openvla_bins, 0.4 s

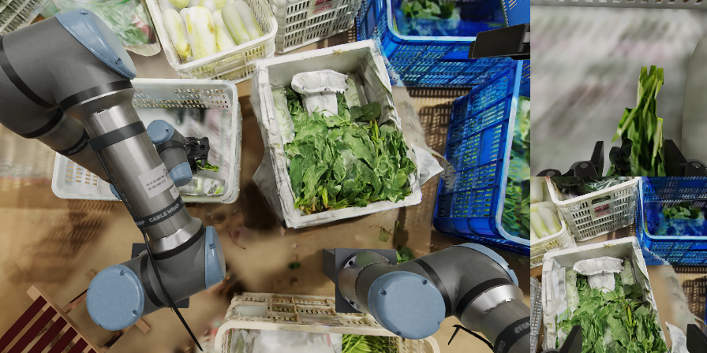R 319 -169 364, 0 -33 94, 100 0 0, 87. L -263 -58 1080, 13 23 96, -2 97 -23, 55. Camera 1129, -1 -16 -99

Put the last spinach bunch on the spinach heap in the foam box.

128 128 128 128 128 128 255 128 128 128 128 128 128 157
